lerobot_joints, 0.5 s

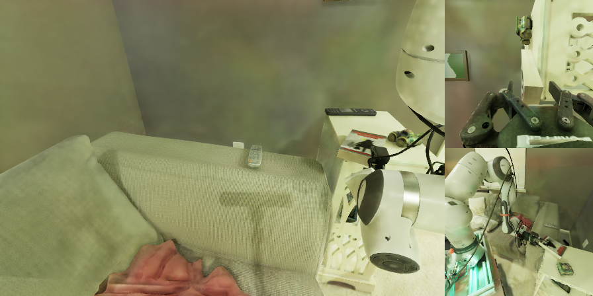R joints 32 52 -15 -132 -98 100 96, 472 -147 18, 49 -87 1, 0 -1 -100, 72. Camera 288 502 391, 71 -48 -51, -58 -81 -5
{"j1.pos": 32.3, "j2.pos": 52.1, "j3.pos": -15.3, "j4.pos": -132.0, "j5.pos": -97.9, "j6.pos": 99.9, "j7.pos": 96.3, "grip.pos": 82}

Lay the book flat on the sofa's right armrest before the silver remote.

{"j1.pos": 31.8, "j2.pos": 52.2, "j3.pos": -15.4, "j4.pos": -131.3, "j5.pos": -97.9, "j6.pos": 100.3, "j7.pos": 96.1, "grip.pos": 73}
